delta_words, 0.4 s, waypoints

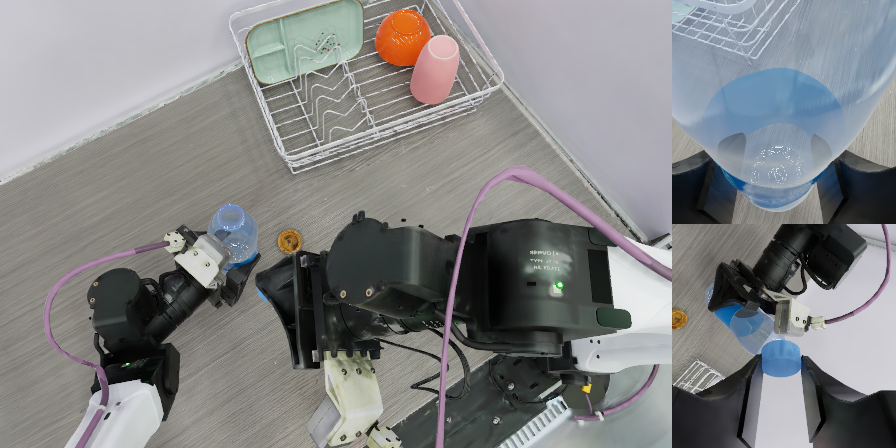R -56 459 92, -76 65 -7, -65 -76 -5, 31. L -142 653 196, 61 22 76, 76 13 -64, 54. Camera 758, 0 94 33, 100 0 0

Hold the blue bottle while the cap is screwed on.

R left 5 down 12 near 12 tipaway 3 ccw 2 tipright 8 close 31 L left 22 down 25 near 126 tipleft 14 close 41
